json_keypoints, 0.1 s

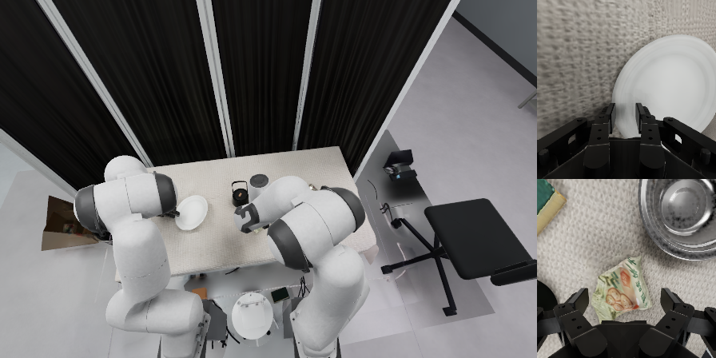R 404 -41 53, 0 -1 -100, -91 -40 0, 85. L 441 374 27, 3 -53 -85, 5 -85 53, 26. Camera -81 -47 1133, 55 -3 -84, -2 -100 2
{"right": {"points": [403.7, -40.2, 172.5, 451.5, -19.7, 52.4, 355.7, -62.0, 52.7]}, "left": {"points": [438.1, 437.5, 129.1, 442.5, 354.5, 39.5, 440.3, 393.5, 15.1]}}

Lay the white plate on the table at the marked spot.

{"right": {"points": [407.3, -38.9, 169.1, 455.6, -19.4, 49.0, 359.0, -60.1, 49.3]}, "left": {"points": [440.6, 440.1, 130.1, 445.4, 356.7, 40.9, 443.3, 395.8, 16.2]}}
